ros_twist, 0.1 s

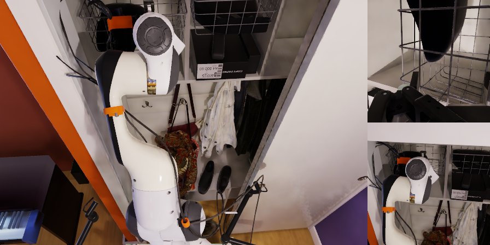R 491 87 1311, 89 11 -44, 44 4 90, 86. Camera -241 8 1720, 64 -2 -77, -3 -100 0

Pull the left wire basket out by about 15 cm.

twist: {linear: {x: -0.039, y: -0.003, z: 0.027}, angular: {x: 0.02, y: -0.07, z: -0.04}}
gripper: {position: 0.086}
